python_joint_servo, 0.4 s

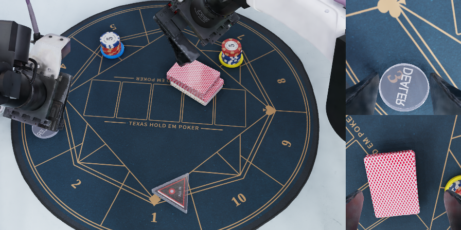R joints 31 135 121 -46 -11 -17, 464 -2 92, 34 43 -84, 78 -63 -1, 81. L joints -5 94 45 -11 5 11, 336 267 23, 50 -14 -86, -29 -96 -1, 49. Camera -127 16 731, 56 2 -83, 4 -100 0
right.servo_j([0.541, 2.352, 2.115, -0.799, -0.192, -0.301])
right.gripper.move(0.081)
left.servo_j([-0.090, 1.632, 0.792, -0.201, 0.088, 0.192])
left.gripper.move(0.049)

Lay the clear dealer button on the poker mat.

right.servo_j([0.554, 2.357, 2.058, -0.761, -0.205, -0.312])
right.gripper.move(0.082)
left.servo_j([-0.076, 1.630, 0.786, -0.124, 0.085, 0.181])
left.gripper.move(0.007)
